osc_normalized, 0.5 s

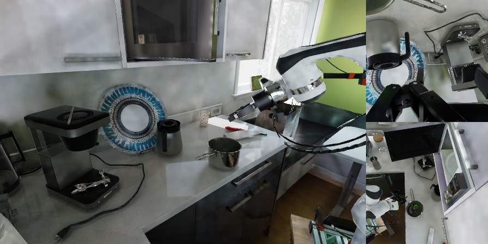R 463 -206 295, 79 25 -55, -16 96 22, 70. Camera 323 539 561, 40 -84 -36, -90 -43 0

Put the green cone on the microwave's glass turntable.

[0.016, -0.253, -0.256, -0.039, 0.244, 0.115, -0.60]
